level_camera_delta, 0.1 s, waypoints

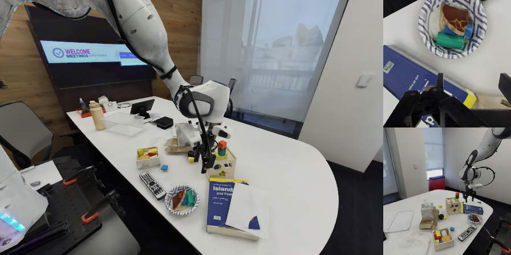R 31 414 487, -19 98 -5, -38 -3 93, 71. Camera 591, 0 43 90, 100 1 0

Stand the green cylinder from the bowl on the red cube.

R483532484496512510501
